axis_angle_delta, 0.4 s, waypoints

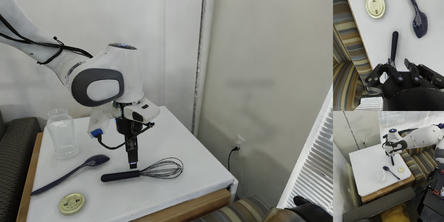R 695 -22 71, 2 -2 -100, 69 72 0, 55. Camera 334 -360 492, 76 47 -45, 54 -84 4

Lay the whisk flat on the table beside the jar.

position: -1.5 -0.7 1.2; rotation: 0.19 0.36 -0.91 4.1; gripper: 5.6
